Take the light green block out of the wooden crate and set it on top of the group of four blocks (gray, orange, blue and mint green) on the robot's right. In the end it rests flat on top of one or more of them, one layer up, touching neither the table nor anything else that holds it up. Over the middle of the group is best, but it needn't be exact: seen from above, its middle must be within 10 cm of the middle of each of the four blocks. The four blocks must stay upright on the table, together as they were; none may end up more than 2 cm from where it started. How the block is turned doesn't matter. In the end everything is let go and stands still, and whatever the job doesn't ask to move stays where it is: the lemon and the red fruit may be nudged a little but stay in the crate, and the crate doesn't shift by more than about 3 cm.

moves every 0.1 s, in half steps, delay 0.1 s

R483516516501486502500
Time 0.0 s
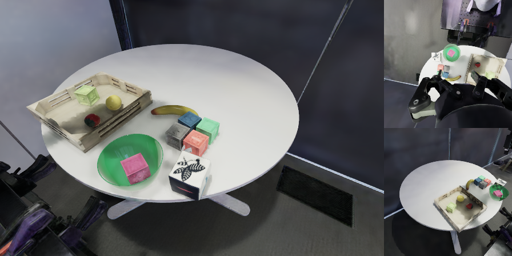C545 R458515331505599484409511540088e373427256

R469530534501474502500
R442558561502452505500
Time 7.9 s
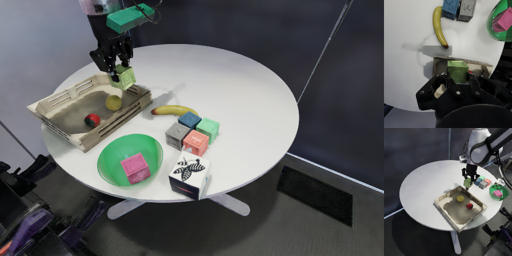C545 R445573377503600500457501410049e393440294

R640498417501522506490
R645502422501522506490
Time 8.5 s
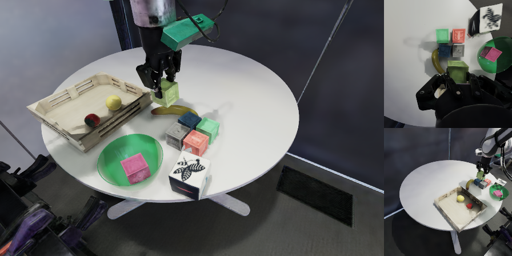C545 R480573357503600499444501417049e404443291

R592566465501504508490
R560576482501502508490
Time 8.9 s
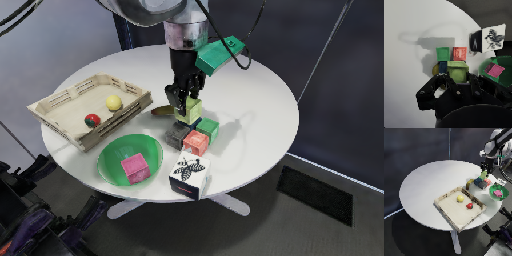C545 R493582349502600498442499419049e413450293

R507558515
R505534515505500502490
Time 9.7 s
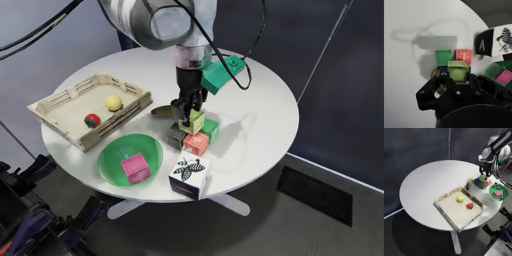C545 R495591350501600498442499418049e417455296

hold
hold
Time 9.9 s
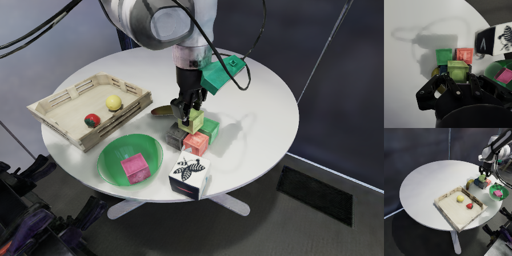C545 R495591350500600499442499419049e417455296

hold
hold
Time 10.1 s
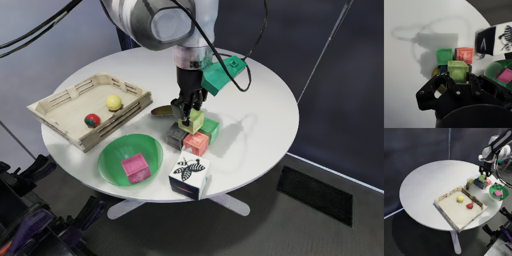C545 R495591350500600500442500419049e418455296

hold
hold
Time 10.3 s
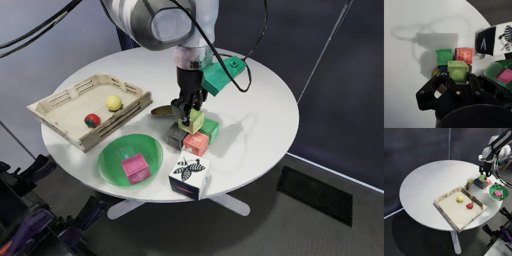C545 R495591350499600500442500419049e418455296

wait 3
R499504498
R499506498
R500506500499500498540
R500504500499500498540
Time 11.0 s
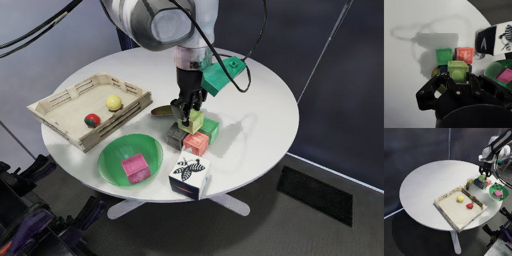C545 R495591350499600500442499419049e418455296

R500504500499500498540
R500502500499500498532
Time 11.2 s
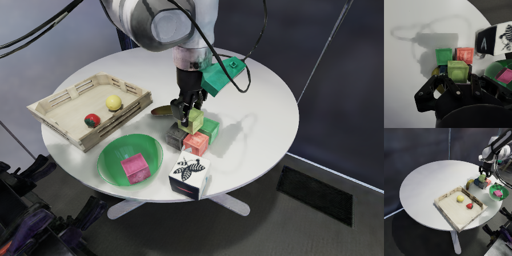C545 R495591350499600500442500419061e418456296

R500502500499500498523
R500502500499500498513
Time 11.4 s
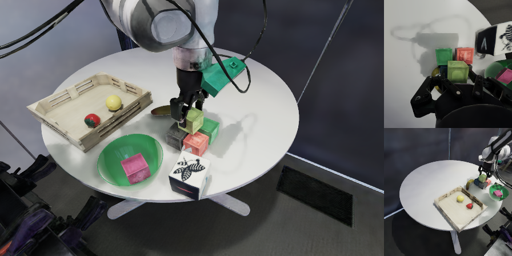C545 R495591350500600500442500419080e418456296

hold
hold
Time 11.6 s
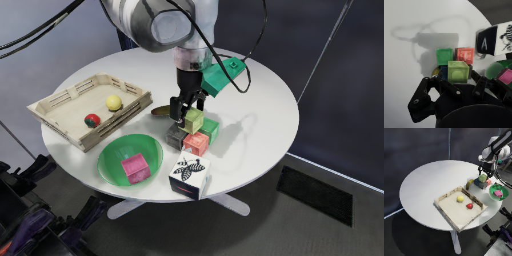C545 R495591351500600500442500419088e418456296

hold
hold
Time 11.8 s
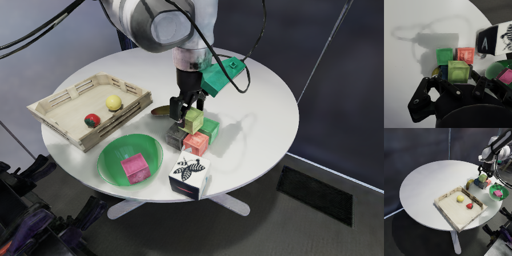C545 R495592351500600500442500419088e418456296

R500498496
R502498495
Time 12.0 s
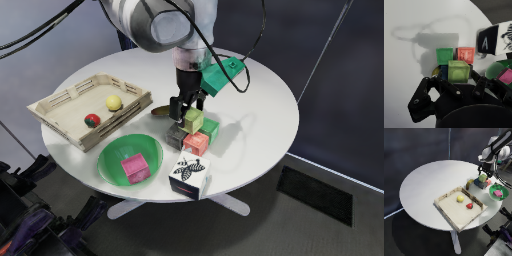C545 R495592351500600500442500418088e418456296

R502498495
R500500496
R498482496
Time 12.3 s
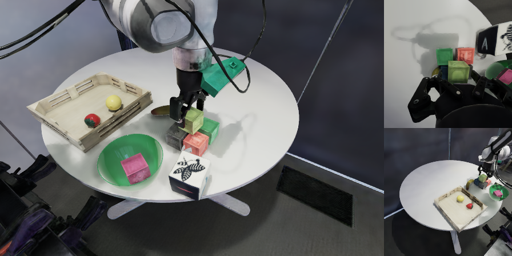C545 R495592351500600500442500419088e418456296

R499464498
R497432499
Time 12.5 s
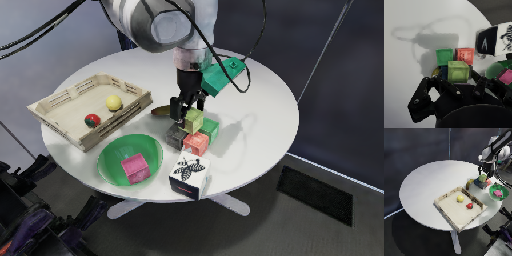C545 R495591351500600500442500419088e418456296

R497402497
R491378495
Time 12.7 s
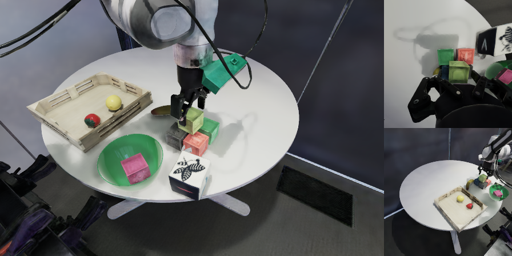C545 R496589351501600500442501418088e417454295

R487364491
R484396489
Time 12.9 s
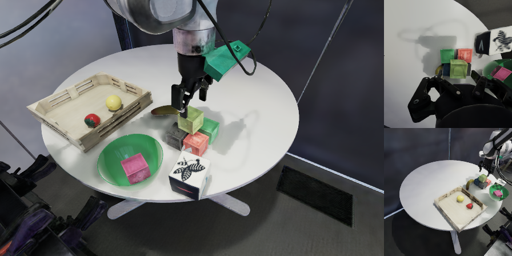C545 R497581352502600501443502418088e415451293

R484434488498502505500
R484470488496502506500
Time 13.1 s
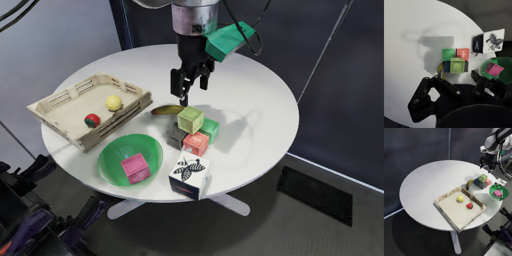C545 R497573352502600501443502418088e412448291

R484492488496502506500
R485500487495502504500
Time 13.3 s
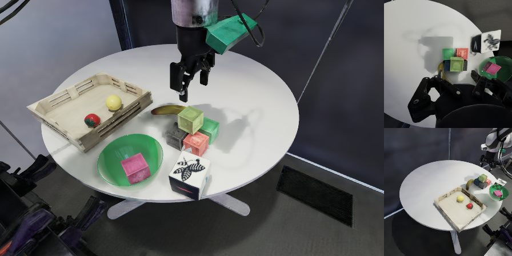C545 R497570352502600501443502418088e411447290

R486498489
R490496492
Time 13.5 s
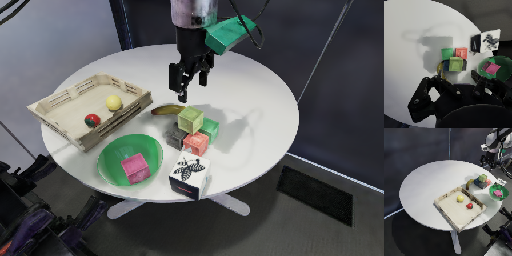C545 R496571351501600501442501418088e411447290

R493494494
R495492498
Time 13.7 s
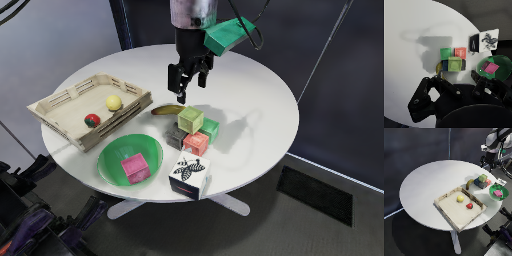C545 R495571351500600500442500419088e411447290

R497492499
R497492499
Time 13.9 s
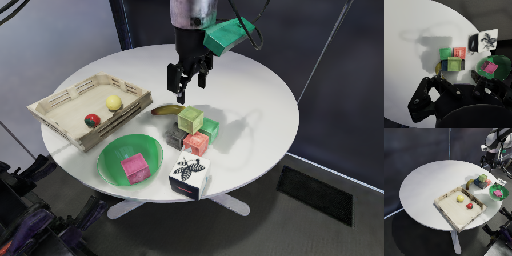C545 R495571350500600499442499419088e411447290

R498496501
hold
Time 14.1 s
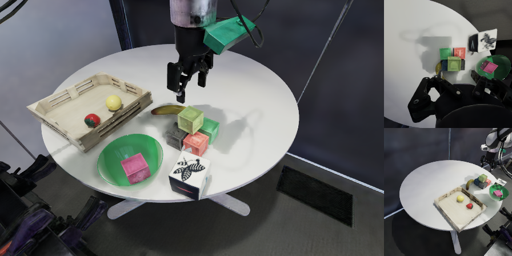C545 R495570350500600499442500419088e411447290

hold
hold
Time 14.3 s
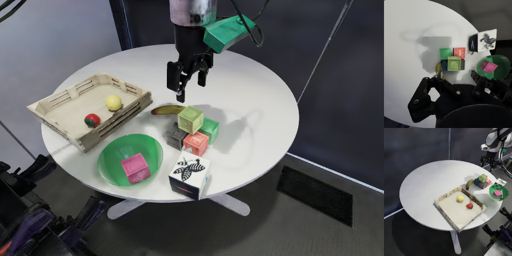C545 R495570350500600499442500419088e411446290

hold
hold
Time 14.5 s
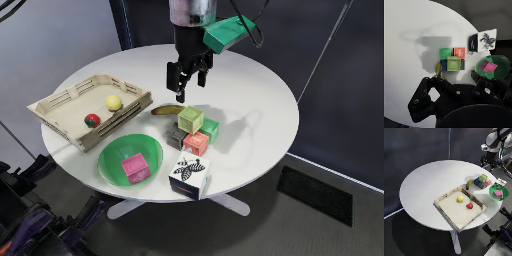C545 R495570350500600499442499419088e411446290

hold
hold
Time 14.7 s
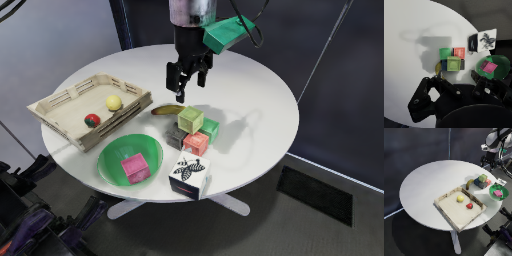C545 R495570350500600499442499419088e411446290

hold
hold
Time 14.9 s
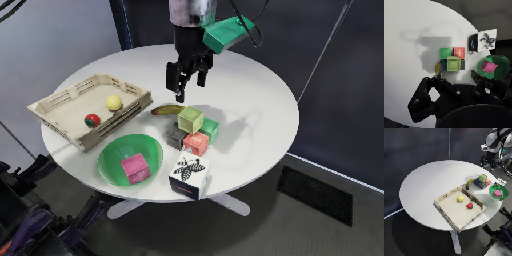C545 R495570350500600499442499419088e411446290

hold
hold
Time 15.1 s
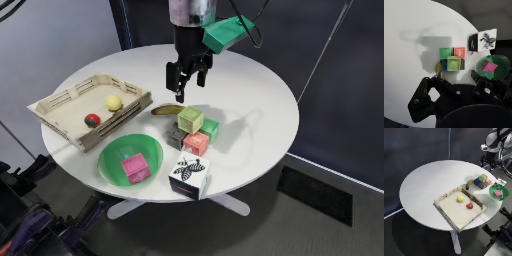C545 R495570350500600499442499419088e411446290

hold
hold
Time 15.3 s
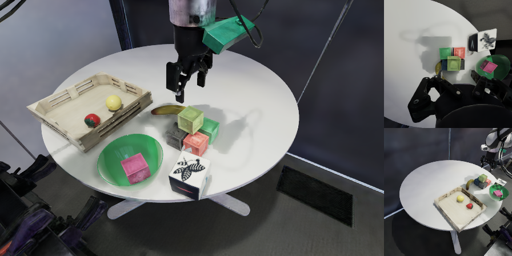C545 R495570350500600499442499419088e411446290

hold
hold
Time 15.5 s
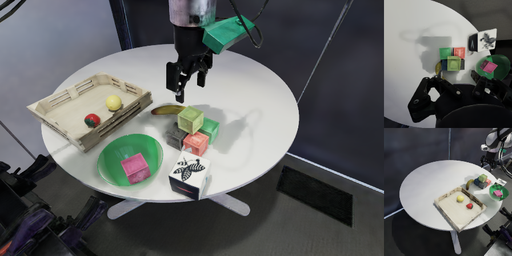C545 R495570350500600499442499419088e411446290

done
